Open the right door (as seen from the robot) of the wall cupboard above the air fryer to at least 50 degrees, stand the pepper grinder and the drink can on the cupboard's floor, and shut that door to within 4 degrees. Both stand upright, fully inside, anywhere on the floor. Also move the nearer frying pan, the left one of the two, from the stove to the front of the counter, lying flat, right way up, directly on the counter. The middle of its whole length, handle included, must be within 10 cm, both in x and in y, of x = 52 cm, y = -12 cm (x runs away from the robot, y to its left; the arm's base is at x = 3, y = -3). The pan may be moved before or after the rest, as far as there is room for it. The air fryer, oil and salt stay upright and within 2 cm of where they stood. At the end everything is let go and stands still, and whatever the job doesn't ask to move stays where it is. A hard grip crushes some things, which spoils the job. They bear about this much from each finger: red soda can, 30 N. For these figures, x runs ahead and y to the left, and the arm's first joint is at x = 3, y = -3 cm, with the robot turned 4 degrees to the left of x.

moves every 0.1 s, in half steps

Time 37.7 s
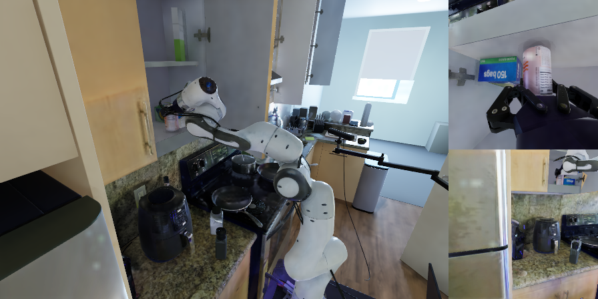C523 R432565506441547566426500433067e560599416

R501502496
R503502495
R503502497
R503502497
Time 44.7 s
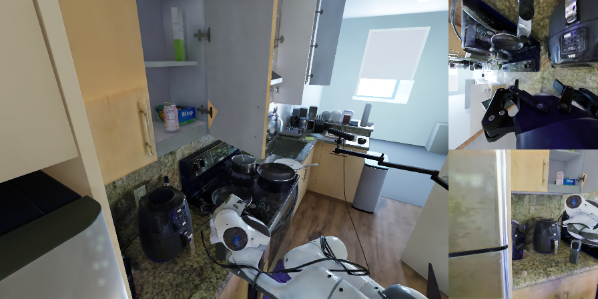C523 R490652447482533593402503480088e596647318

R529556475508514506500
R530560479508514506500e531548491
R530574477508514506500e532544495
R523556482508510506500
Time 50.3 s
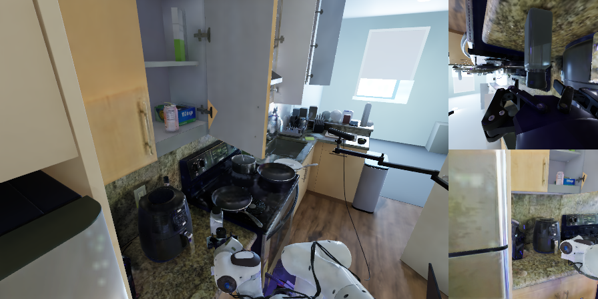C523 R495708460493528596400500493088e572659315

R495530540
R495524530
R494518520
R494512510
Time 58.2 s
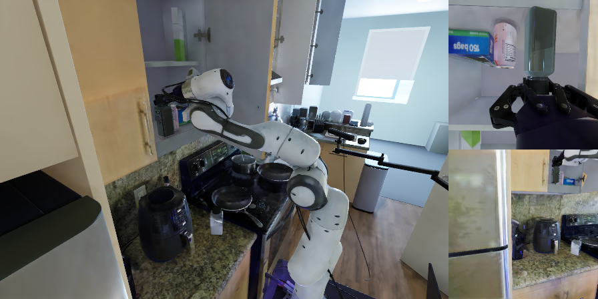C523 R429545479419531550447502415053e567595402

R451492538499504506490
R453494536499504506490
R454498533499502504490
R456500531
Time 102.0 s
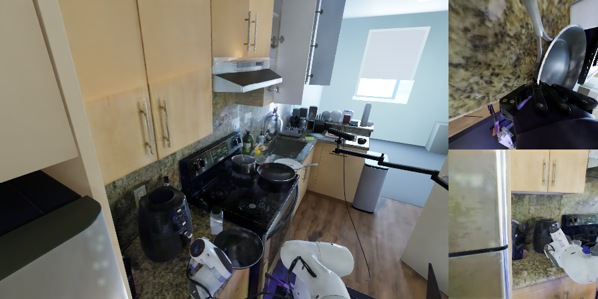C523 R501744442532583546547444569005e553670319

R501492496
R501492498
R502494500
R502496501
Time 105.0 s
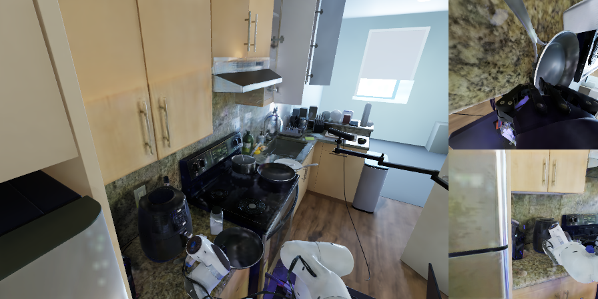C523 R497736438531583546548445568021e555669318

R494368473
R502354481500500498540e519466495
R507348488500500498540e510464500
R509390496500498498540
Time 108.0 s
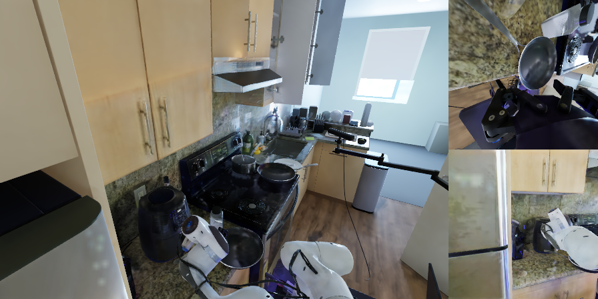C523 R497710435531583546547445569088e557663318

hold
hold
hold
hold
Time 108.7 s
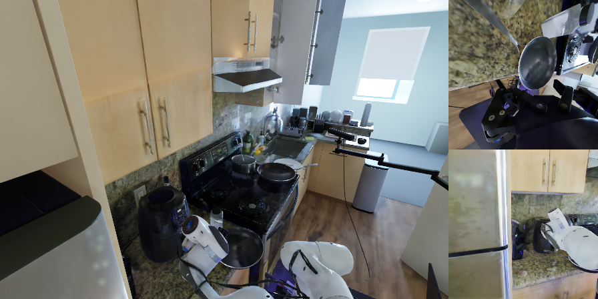C523 R497710435531583546547445569088e557663318

done
